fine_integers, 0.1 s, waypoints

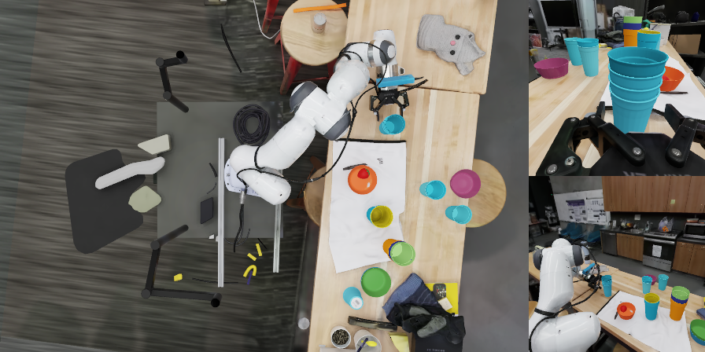R 508 219 93, 12 -96 -24, -99 -13 -1, 88. Camera 54 -4 2015, -2 0 -100, 100 0 -2
50817,21918,9297,14863,-13231,11752,8820

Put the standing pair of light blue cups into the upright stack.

50549,25160,13608,14493,-13981,11340,8820
